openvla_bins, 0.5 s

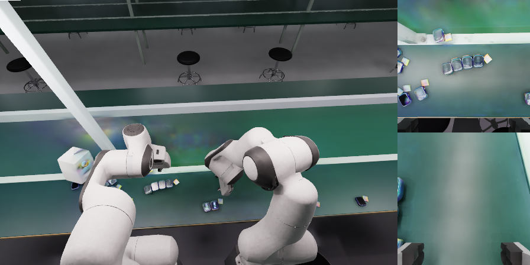R 112 283 1134, -37 64 68, -11 -75 65, 69. L -221 166 888, -1 63 78, 100 -3 4, 78. Camera 1107, -1 -63 -78

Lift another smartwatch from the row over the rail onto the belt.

125 157 104 128 127 126 225 128 128 128 128 128 128 255
